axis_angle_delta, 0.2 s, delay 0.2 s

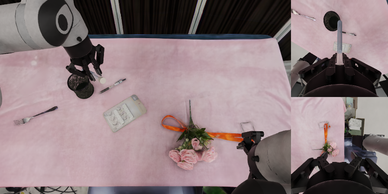R 324 -244 304, -2 -2 -100, -100 -3 2, 85. L 589 193 244, -22 -18 -96, 73 -68 -4, 19. Camera 283 -10 846, 36 4 -93, 7 -100 -2

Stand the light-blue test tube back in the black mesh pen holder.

left position: -0.4 3.9 1.7; rotation: -0.84 0.54 -0.08 13.7; gripper: 0.0
